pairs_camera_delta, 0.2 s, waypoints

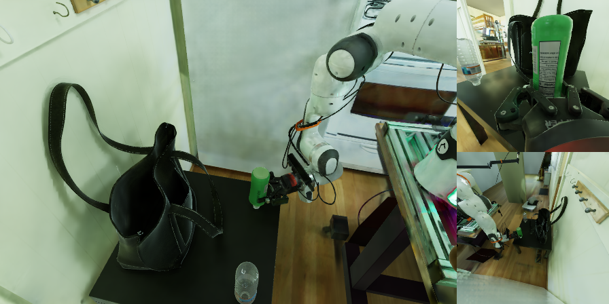R 104 155 962, -95 26 -18, -31 -65 69, 63. Camera 869, 0 -72 -70

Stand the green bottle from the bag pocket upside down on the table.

position x=-1 y=+2 z=+3 rotation rx=-0.2 ry=+0.1 rz=-0.1 grip=-41
